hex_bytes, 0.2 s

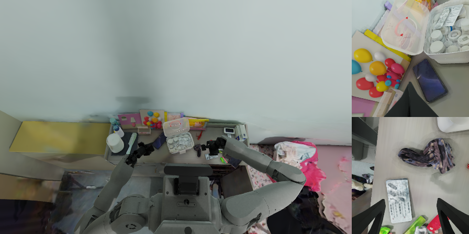R 278 1329 381, -28 96 -2, -14 -2 99, 69. L -169 1218 403, 57 47 68, 42 55 -72, 0. Camera 1426, 1 89 46, 100 -1 0

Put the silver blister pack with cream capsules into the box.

7147708648278107CD3BB800800800800800800FFF
